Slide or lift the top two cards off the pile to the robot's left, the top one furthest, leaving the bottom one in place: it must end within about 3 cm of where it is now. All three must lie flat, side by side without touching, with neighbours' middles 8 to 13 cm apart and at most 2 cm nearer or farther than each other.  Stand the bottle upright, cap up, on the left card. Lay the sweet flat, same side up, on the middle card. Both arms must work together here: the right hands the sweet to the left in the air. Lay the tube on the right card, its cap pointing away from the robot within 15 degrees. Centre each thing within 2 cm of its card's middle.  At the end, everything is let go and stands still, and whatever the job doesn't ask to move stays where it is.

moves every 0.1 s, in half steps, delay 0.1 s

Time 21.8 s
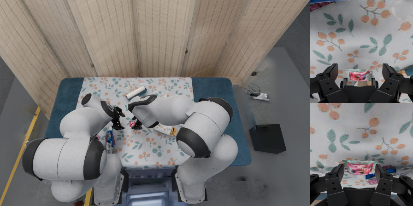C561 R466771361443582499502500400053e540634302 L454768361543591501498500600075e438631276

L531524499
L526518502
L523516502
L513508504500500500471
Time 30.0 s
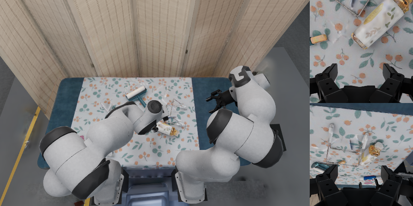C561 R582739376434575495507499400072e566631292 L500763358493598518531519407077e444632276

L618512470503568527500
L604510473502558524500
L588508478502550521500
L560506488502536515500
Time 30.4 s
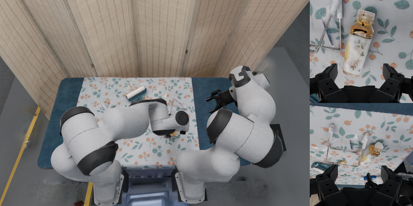C561 R582739376434575495507499400072e566631292 L522765352485596525480522404077e449633292

L545504487502524510500
L518500495502510504500
L507500495
hold
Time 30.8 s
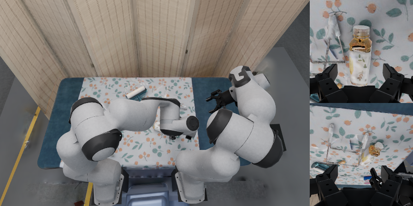C561 R582739376434575495507499400072e566631292 L530766350483594528465521409077e451635301

L500502497
L501500496
L501500496
L501500496
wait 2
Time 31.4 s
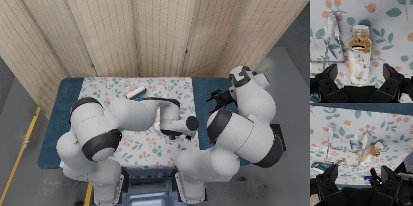C561 R582739376434575495507499400072e566631292 L530766350483594528465521409077e451636302

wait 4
L495520506497502500500
L492540512496504502500
L488562519496504502500
L490568523496504502500
L492558520
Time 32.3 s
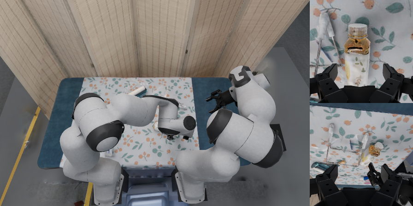C561 R582739376434575495507499400072e566631292 L527775352483595526463518409077e452638309

L495548517
L496546516
L496548516
L495542514
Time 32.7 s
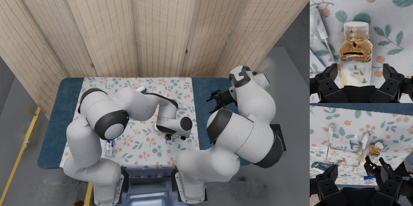C561 R582739376434575495507499400072e566631292 L525785354482595525462517409077e454643319

L496532513
L502514507500500500460
L503506503500500500460
L503502503500500500460
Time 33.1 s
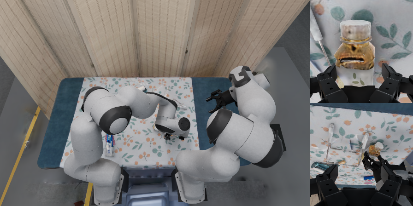C561 R582739376434575495507499400072e566631292 L525790356483595525462517409069e456646323

L499502501500500500462
L499504501500500500469
L499504501500500500470
L499504501500500500470
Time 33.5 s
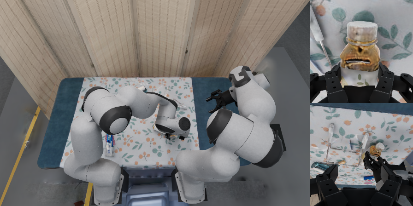C561 R582739376434575495507499400072e566631292 L525790356483595525462517409056e456646323

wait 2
L503482494
L507462490
L488428489500502497490
L466410493498502496490
L425412499494502492490
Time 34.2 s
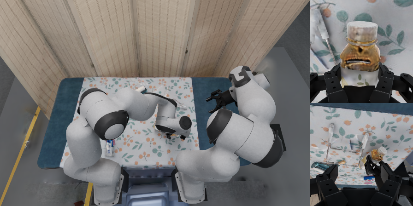C561 R582739376434575495507499400072e566631292 L524781355484596525462517409055e453641314

L417426502491502489490
L438452503497502492490
L435452500497502492490
L419446499493502490490
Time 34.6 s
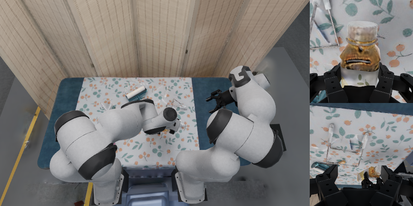C561 R582739376434575495507499400072e566631292 L510768356490597522462516409055e447632284

L383436509486504479490
L377444504486506474490
L388466495480506465490
L387468502477506463490
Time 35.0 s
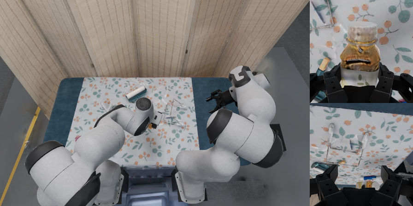C561 R582739376434575495507499400072e566631292 L487757357505599513462514408055e436633263

L385468501479508461490
L383472501479508464490
L381480497480508465490
L379482495479508464490
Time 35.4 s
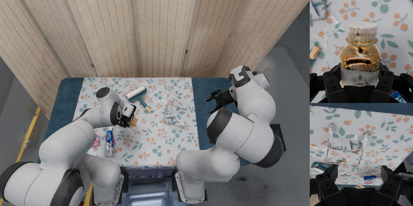C561 R582739376434575495507499400072e566631292 L462752356531595497462509408055e424634258

L382482492480508465490
L381486488479508467490
L380492482479508467490
L379494478480508465490
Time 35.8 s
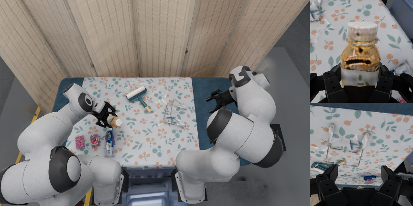C561 R582739376434575495507499400072e566631292 L437750353553583482460506409055e421633266

L380496474480508465490
L383498471479508467490
L384502470479508467490
L383506471480506465490
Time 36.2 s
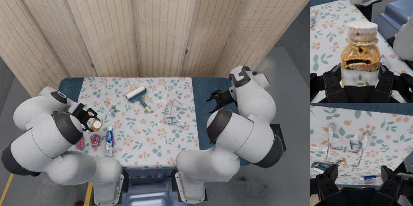C561 R582739376434575495507499400072e566631292 L412751346570564468457502410055e418633292

L387518469481506464490
L388526471480506463490
L407534474483506468490
L420534481485506472490
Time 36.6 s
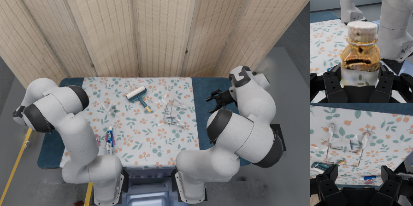C561 R582739376434575495507499400072e566631292 L389756338581540458454500411055e412647326

L446522488489504482490
L461514492492504485490
L484504499498502493490
L497496500e488502495
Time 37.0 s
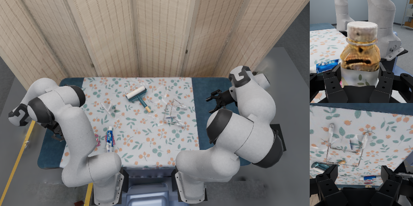C561 R582739376434575495507499400072e566631292 L379762335584527453452499412055e401662339

L502492504
L501494501
hold
hold
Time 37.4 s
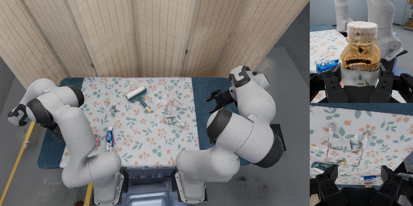C561 R582739376434575495507499400072e566631292 L378762335585526453452500412055e400663338

hold
hold
hold
L500512500497500500490
L500526500
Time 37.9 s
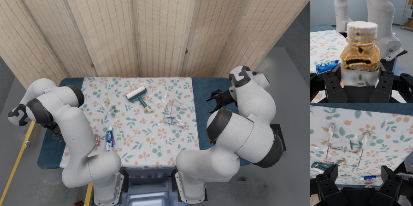C561 R582739376434575495507499400072e566631292 L379762336584526453451500413055e400663338

L500534500496500502490
L500532503
L499520504
L499516504
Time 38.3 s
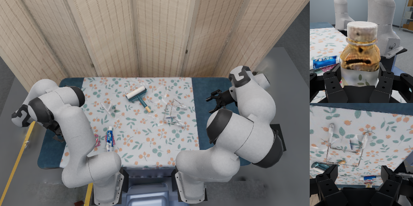C561 R582739376434575495507499400072e566631292 L379767335584525452451497413055e399666340

L499510501e488500495
L500506503e491498492
L499504501
hold
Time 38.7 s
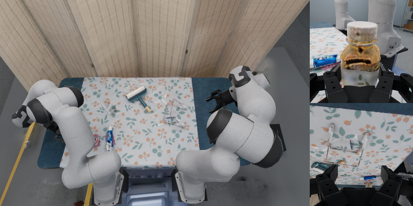C561 R582739376434575495507499400072e566631292 L379769335584525453452497412055e398666340

hold
hold
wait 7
L500502500500500500530
L500502500500500500530
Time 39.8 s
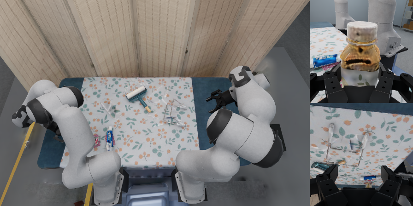C561 R582739376434575495507499400072e566631292 L379769335584525452452497413055e398666340

L500502500500500500530
L503496500499500499522
L488490508500500500513
L472488515
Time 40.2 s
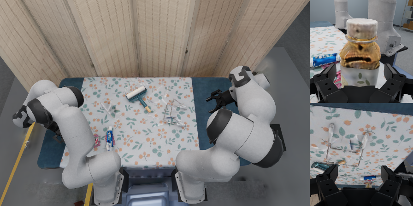C561 R582739376434575495507499400072e566631292 L378769336584526452451497413083e397667340

L452482526
L439480531
L439480534
L443480532e459534495
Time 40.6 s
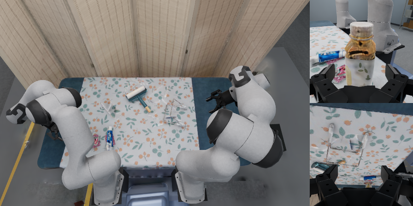C561 R582739376434575495507499400072e566631292 L371767340584527453452497413085e394670341

L459486524e466526493
L467490516
L483494506
L496498504
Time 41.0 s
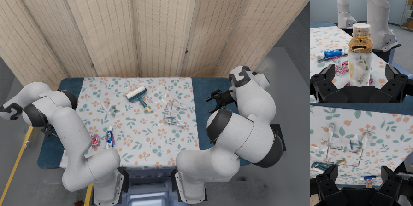C561 R582739376434575495507499400072e566631292 L361764345584526453452497412085e388676340

hold
hold
hold
hold
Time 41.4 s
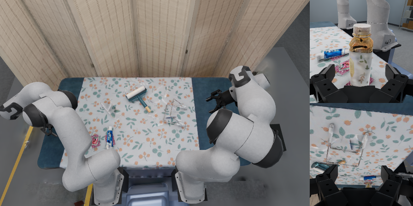C561 R582739376434575495507499400072e566631292 L361764346584526452451497413085e388676340

hold
hold
hold
hold
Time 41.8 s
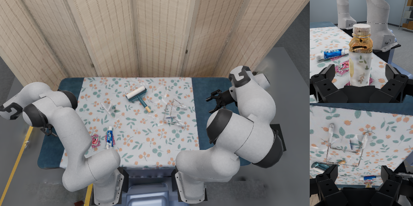C561 R582739376434575495507499400072e566631292 L361764346584526452451497413085e388676340

hold
hold
hold
hold
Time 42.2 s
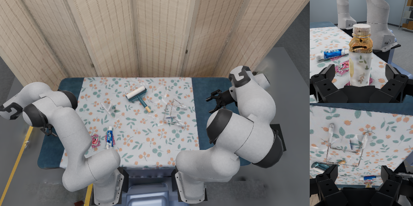C561 R582739376434575495507499400072e566631292 L361764346584526452451497413085e388676340

hold
hold
hold
hold
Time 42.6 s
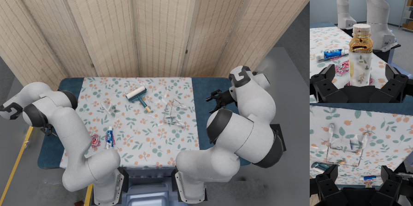C561 R582739376434575495507499400072e566631292 L361764346584526452451497413085e388676340

done
